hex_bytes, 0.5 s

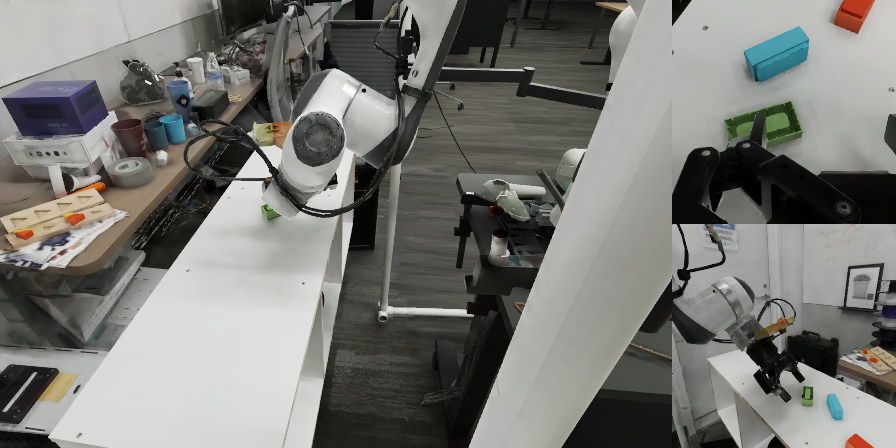R -85 436 693, -18 68 71, 97 1 24, 88. Camera 497, 0 60 80, 100 0 0

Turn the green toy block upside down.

84D72784D9238986FB00A
